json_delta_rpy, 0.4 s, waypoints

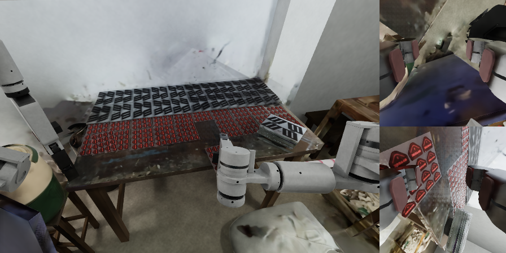R 669 -137 58, 85 -10 -51, 50 -10 86, 100. L 444 442 186, -6 -2 -100, -66 -75 5, 102. Base. Camera 61 0 698, 77 2 -64, 2 -100 0

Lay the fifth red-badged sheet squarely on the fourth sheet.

{"right": {"position": {"x": -2.1, "y": -5.0, "z": 16.7}, "rotation": {"roll": -0.9, "pitch": -3.1, "yaw": 0.0}, "grip": 1.00}, "left": {"position": {"x": -0.1, "y": -0.3, "z": 0.0}, "rotation": {"roll": 0.0, "pitch": 0.0, "yaw": -0.1}}, "base": {"forward": -0.1, "left": 0.1, "turn_left": 0.0}}
